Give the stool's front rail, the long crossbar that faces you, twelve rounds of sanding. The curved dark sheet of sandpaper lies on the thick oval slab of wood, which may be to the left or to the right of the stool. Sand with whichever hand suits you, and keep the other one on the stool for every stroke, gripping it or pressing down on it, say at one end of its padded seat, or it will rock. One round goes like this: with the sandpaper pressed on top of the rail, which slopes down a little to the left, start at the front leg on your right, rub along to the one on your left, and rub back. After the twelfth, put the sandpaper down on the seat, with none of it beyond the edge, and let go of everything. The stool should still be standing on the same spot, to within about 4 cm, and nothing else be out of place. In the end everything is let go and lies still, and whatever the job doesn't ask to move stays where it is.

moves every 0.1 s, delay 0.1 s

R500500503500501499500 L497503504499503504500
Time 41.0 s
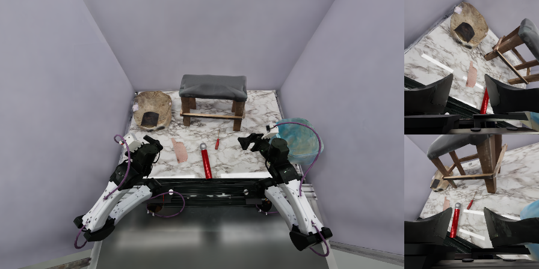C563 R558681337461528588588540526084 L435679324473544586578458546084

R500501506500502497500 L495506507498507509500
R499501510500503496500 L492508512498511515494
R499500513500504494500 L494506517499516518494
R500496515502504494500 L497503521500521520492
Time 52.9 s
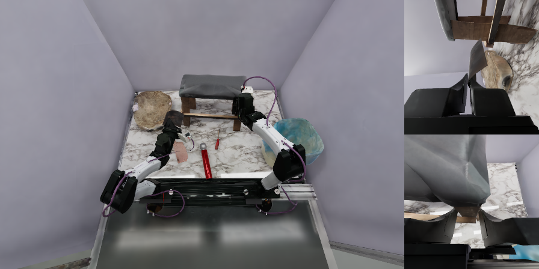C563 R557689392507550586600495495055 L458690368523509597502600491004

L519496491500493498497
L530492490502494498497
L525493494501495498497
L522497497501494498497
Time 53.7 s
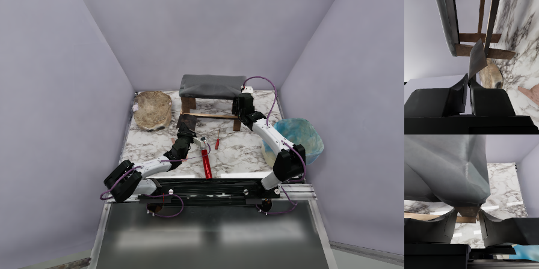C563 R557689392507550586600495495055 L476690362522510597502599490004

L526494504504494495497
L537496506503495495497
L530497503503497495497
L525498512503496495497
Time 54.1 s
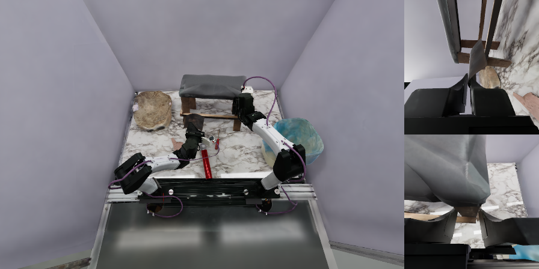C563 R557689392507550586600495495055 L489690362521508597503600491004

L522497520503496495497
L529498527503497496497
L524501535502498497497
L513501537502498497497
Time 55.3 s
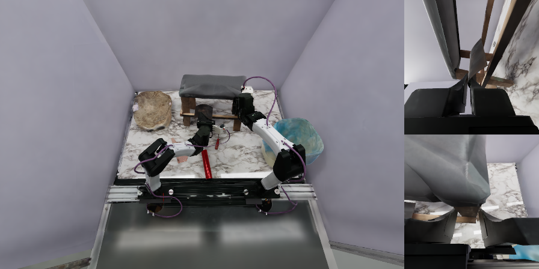C563 R557689392507550586600495495055 L501692381517505598507600494004

L502504514
L502504514
L502503513
L501502511
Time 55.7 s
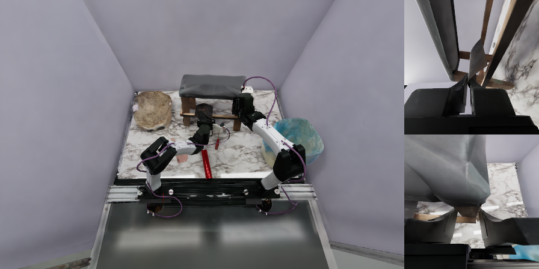C563 R557689392507550586600495495055 L501693384517505598507600493004

L500501508
L500500507
L500500506
L500500506
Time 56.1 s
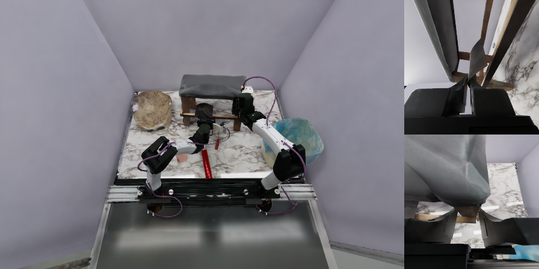C563 R557689392507550586600495495055 L501694385517505598507600494004

L500500506
L500501505
L500500503
hold
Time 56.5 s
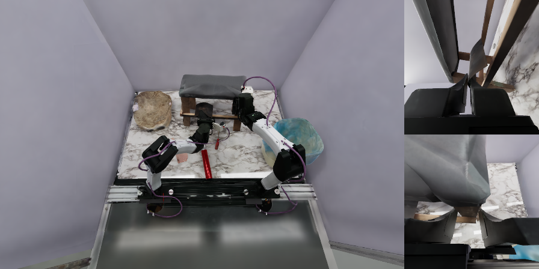C563 R557689392507550586600495495055 L501694386517504598508600494004

hold
hold
hold
hold
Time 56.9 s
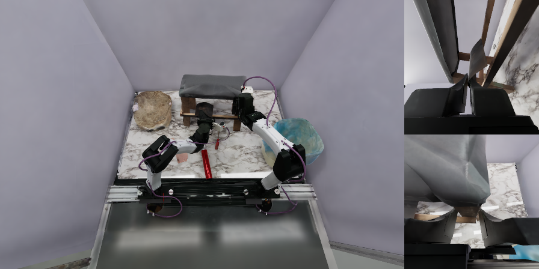C563 R557689392507550586600495495055 L501694386518504598508600495004

L515501498
L529501496500500499497
L541502494
L547506489
L546509487497498500497
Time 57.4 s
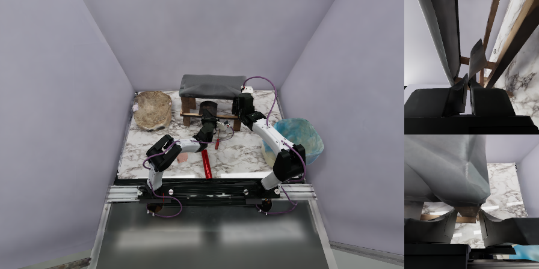C563 R557689392507550586600495495055 L510692387520501598510599497004

L542511488497497501497
L539512489497496501497
L539513489496495500497
L539513489496495500497
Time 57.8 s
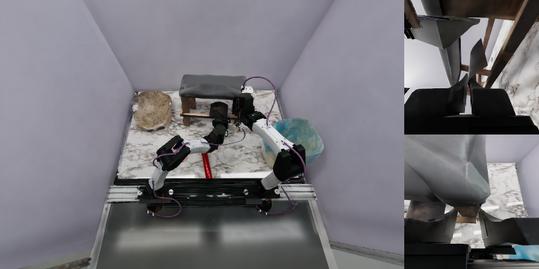C563 R557689392507550586600495495055 L526692385521500598511599498004

L528519490496496501497
L516526492496496502497
L504533494496496502497
L502535496497497502497
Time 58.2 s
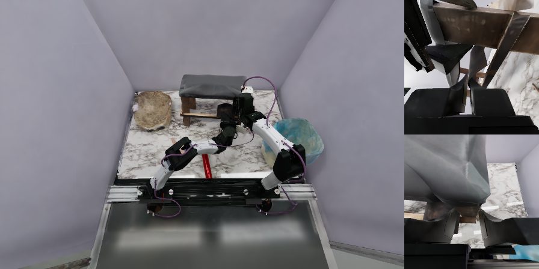C563 R557689392507550586600495495055 L535695383520500598512599497004

L487525497498497506497
L471518498499498510497
L466518499498498513497
L454519499497498513497
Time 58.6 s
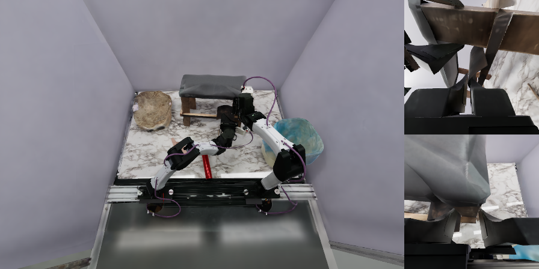C563 R557689392507550586600495495055 L535698383520499598511599499004

L444520504496495511497
L441521506495494510497
L437521508495493510497
L437521507494493510497
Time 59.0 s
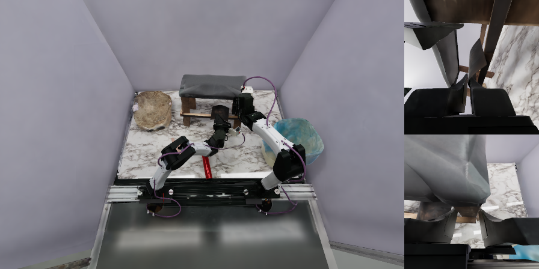C563 R557689392507550586600495495055 L524698383524497597509600501005

L439521505494494509497
L438522505494493509497
L438522505494494508497
L443522503494495508497
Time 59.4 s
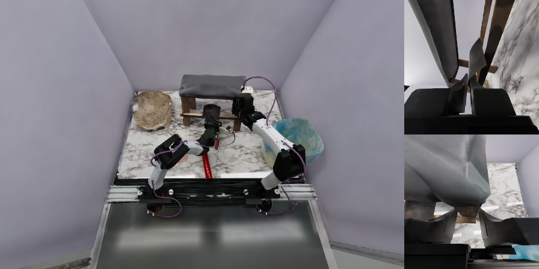C563 R557689392507550586600495495055 L511699385523497597509600501005

L441520503493495508497
L439517503493495507497
L442516502493495506497
L470520499493495504497
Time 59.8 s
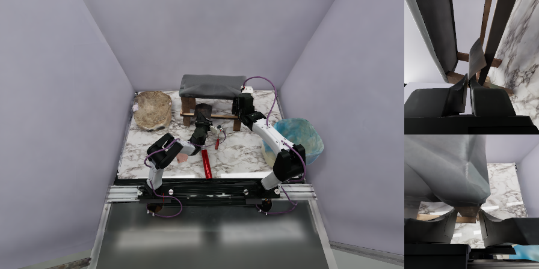C563 R557689392507550586600495495055 L497700387522497598508600501005

L502524494493497500497
L524527491493497498497
L536526491493497498497
L547525489493499500497
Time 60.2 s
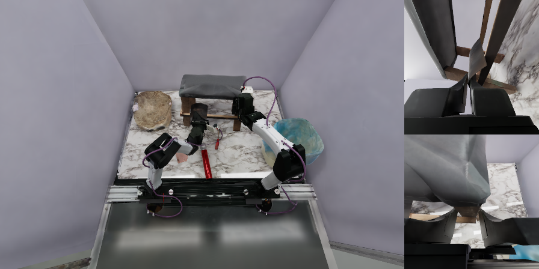C563 R557689392507550587600495495055 L494700388517496599510599502005

L552525486492501502497
L554525485491502503497
L553525485491502504497
L551525486491502504497
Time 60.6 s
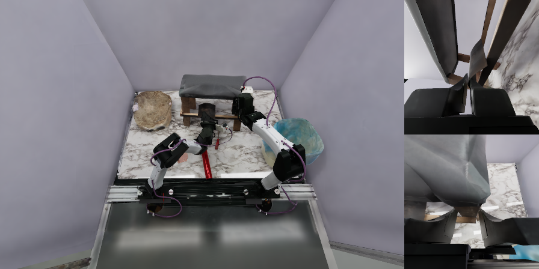C563 R557689392507550587600495495055 L506699388515495599512599503005

L551525485492501504497
L551524485492501504497
L551524485492502504497
L552522484492502504497
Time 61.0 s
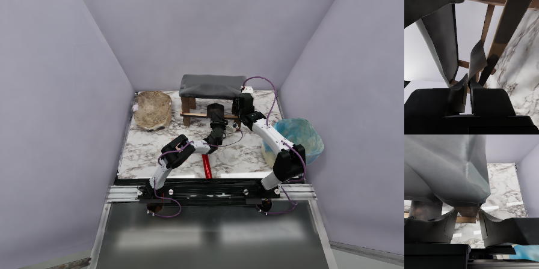C563 R557689392507550587600495495055 L522698386515495599512599503004

L550519484492502504497
L546518484492502504497
L536517486493501504497
L508505490493500503497
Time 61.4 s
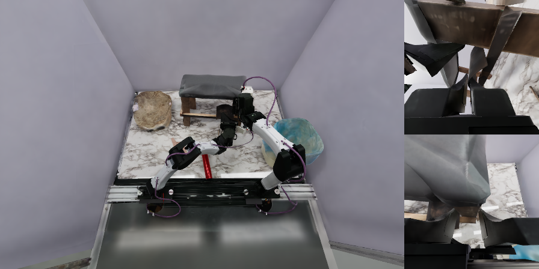C563 R557689392507550587600495495055 L535698384516497599513599501004

L490491494494503502497
L490492494495505502497
L491493494495504501497
L495493495497502500497
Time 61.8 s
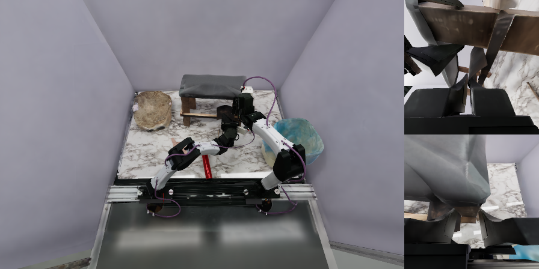C563 R557689392507550587600495495055 L535697383516501599511599498004

L496497496
L495497496
L495496496
L495495497
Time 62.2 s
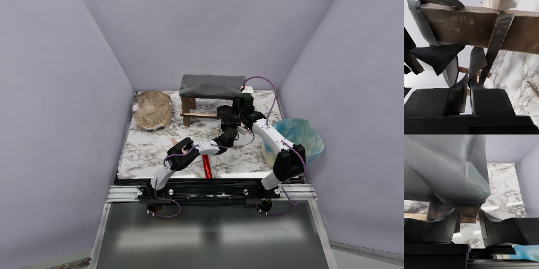C563 R557689392507550587600495495055 L535697382517502598510599496004

L496494498
L498495499
hold
L500503500
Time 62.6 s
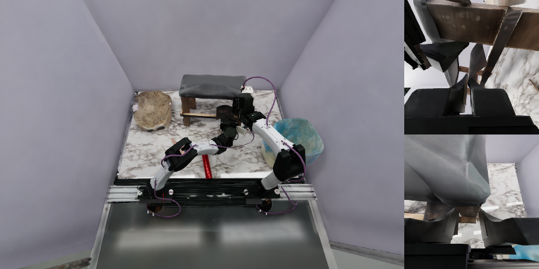C563 R557689392507550587600495495055 L534695382517503598511599495004

L500504500
L500503500
L500503500
L500502500
L501502500
L501502500
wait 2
L503508500501501500497
L506513501502503500497
L507520501502503500497
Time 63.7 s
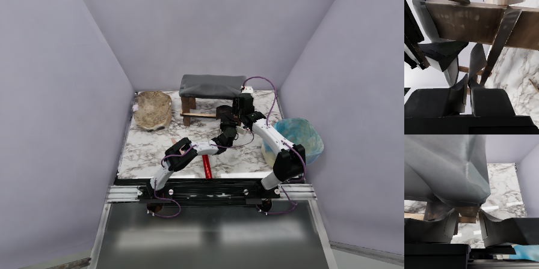C563 R557689392507550587600495495055 L534695382518503598511599495004

L508528500
L491528502501501508497
L475524504501501513497
L468518504501500514497
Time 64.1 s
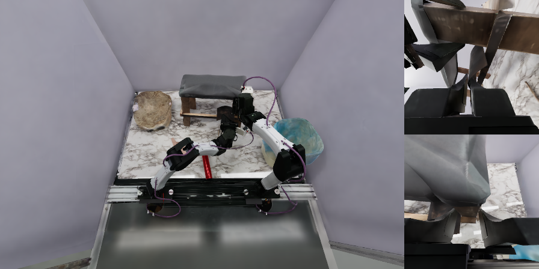C563 R557689392507550587600495495055 L535698381521499598512599498004

L456519508499497512497
L446519511497494511497
L445520512497494510497
L441520513496493510497
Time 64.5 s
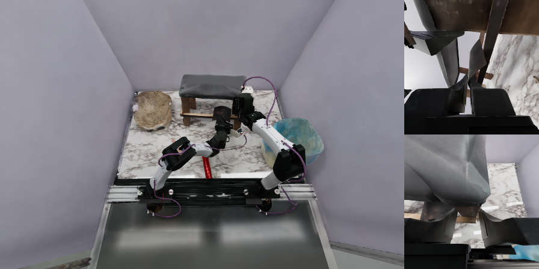C563 R557689392507550587600495495055 L527698381526497596509600500005

L441521512496493509497
L445521510496494509497
L443521510496494509497
L442521510496494509497
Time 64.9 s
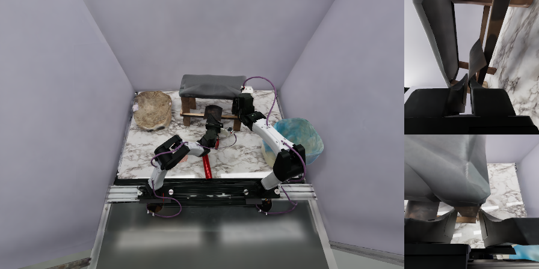C563 R557689392507550587600495495055 L514699384525497597509600501005

L445521509496494508497
L444519509495494508497
L443516509495494507497
L446515508495495506497
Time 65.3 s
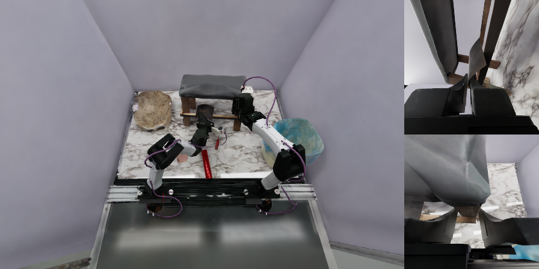C563 R557689392507550587600495495055 L500700386525497597508600501005

L474519504495495503497
L506523501495497500497
L526526498495496498497
L538524497495496498497
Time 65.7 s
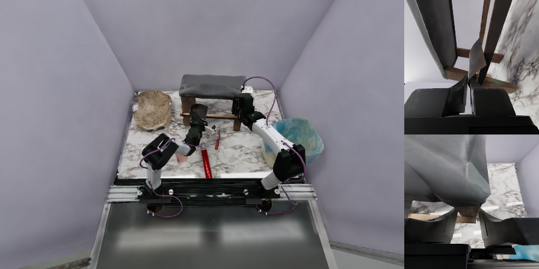C563 R557689392507550587600495495055 L492700387522497598509600501005

L549523495494499500497
L558523491493502502497
L561523490493503503497
L560524490493503504497
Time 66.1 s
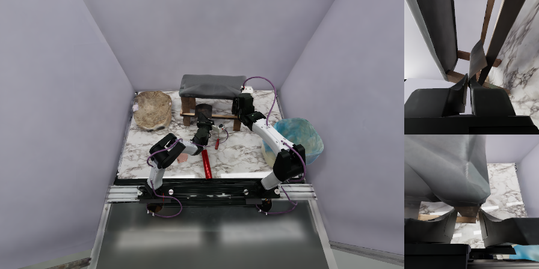C563 R557689392507550587600494495055 L502699387517495598512599503004

L556524491493502504497
L556523491494502504497
L559523489494503504497
L559523489494503504497
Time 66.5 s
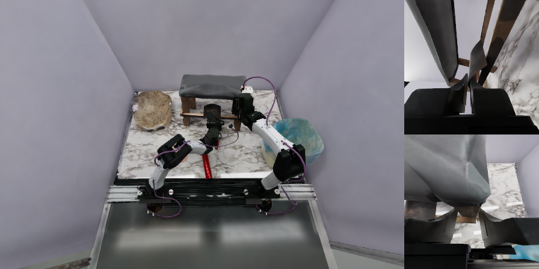C563 R557689392507550587600494495055 L516699386516496599512599502004

L558520488494503503497
L558518488494503503497
L557515488494502502497
L526516492495502507497
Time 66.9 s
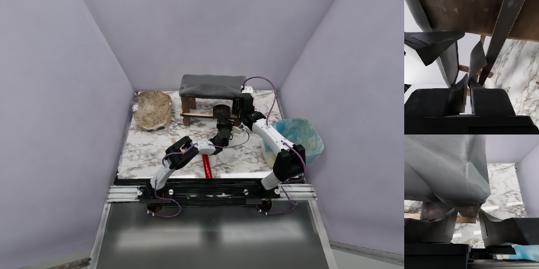C563 R557689392507550587600494495055 L532698384518497598512599501004

L494517496497500511497
L476517499497502514497
L463518501497501512497
L454519504497499511497
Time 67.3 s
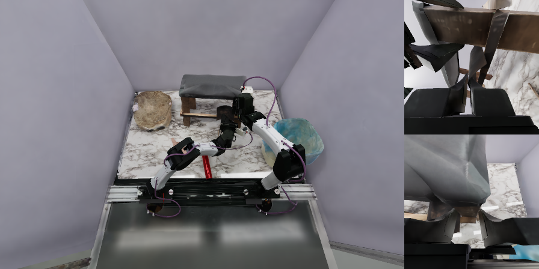C563 R557689392507550587600494495055 L534698382522498597510600500004

L449519508497497510497
L444520510497495509497
L442520511497495509497
L441521511496494509497
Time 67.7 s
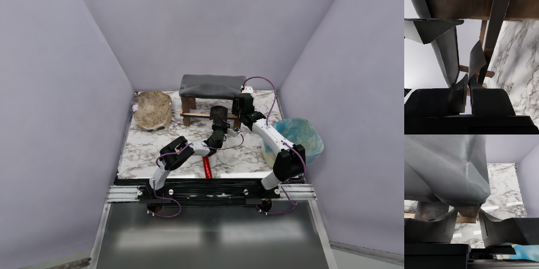C563 R557689392507550587600494495055 L523698382525497597509600501004

L440521511496494509497
L440521511496494509497
L442521510496495508497
L442519509495495508497
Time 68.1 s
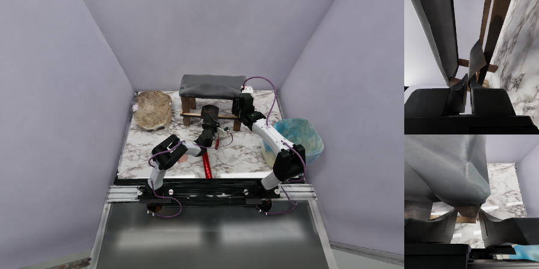C563 R557689392507550587600494495055 L508699384525497597509600501005

L441517509495495507497
L442515508495495506497
L471519505495495503497
L503523501495496500497
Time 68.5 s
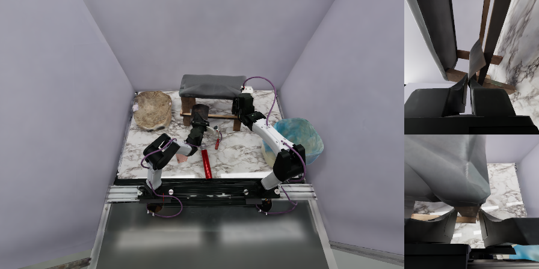C563 R557689392507550587600494495055 L495700386524497597507600501005

L525526498495496498497
L537525498495496498497
L549524495494499500497
L558523491494502502497
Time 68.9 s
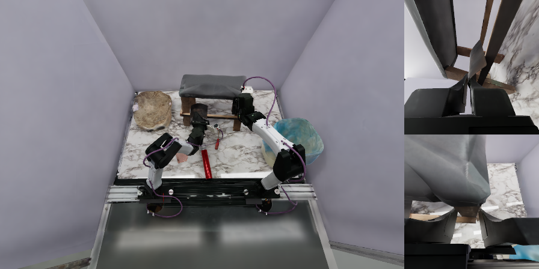C563 R557689392507550587600494495055 L495700388516496599511599503004

L562523489493504503497
L561523489493503503497
L557524491493503503497
L558524491493502503497
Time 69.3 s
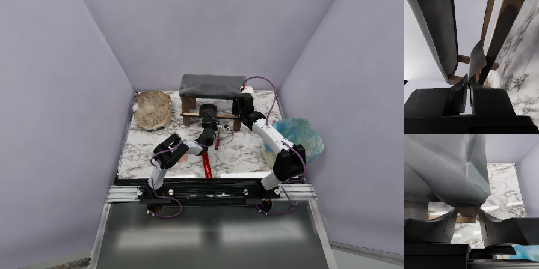C563 R557689392507550587600494495055 L510699386517496598512599503004

L558524490494502504497
L558524489494503504497
L559521487494503504497
L557518487494503503497
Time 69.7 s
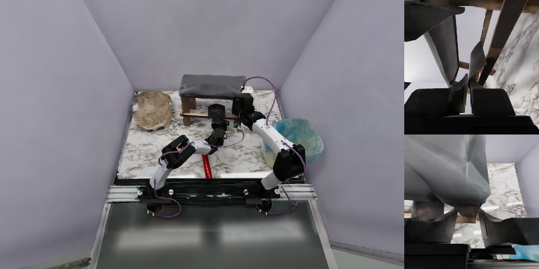C563 R557689392507550587600494495055 L524698385516496599512599502004

L554517488494503503497
L543517489495502503497
L513504494495501502497
L489491498496501501497
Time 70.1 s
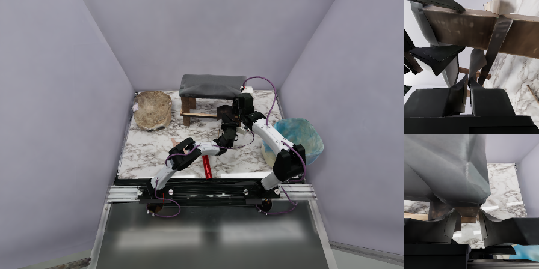C563 R557689392507550587600494495055 L536698383517498598512599500004

L490491499496503501497
L491492499497502501497
L496492501
L499497501
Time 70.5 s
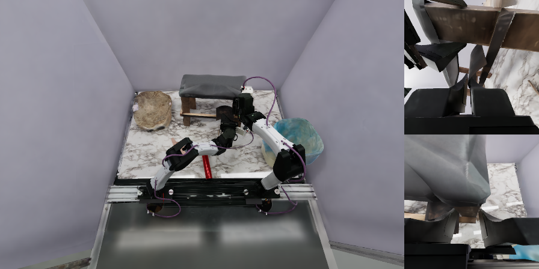C563 R557689392507550587600494495055 L535696382519501598510599497004

L499497500
L499496500
L499496500
L499495500
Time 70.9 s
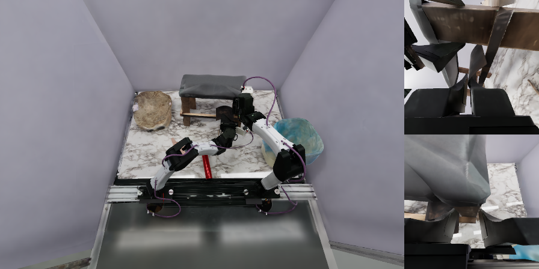C563 R557689392507550587600494495055 L535697382520502598509599496004

L499494500
L499495500
L499497500
hold
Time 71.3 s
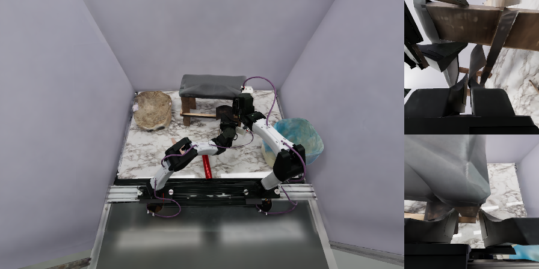C563 R557689392507550587600494495055 L534695382520502598510599496004

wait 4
L504507500500503500497
L507513500501506500497
L508519500501505500497
L508523500501504500497
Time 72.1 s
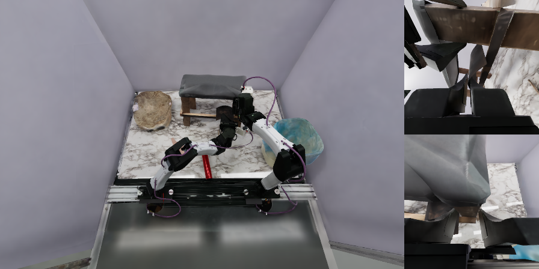C563 R557689392507550587600494495055 L535697382522502598510599496004

L492520503502502505497
L476523505502501511497
L470524505501500514497
L460519508500499512497
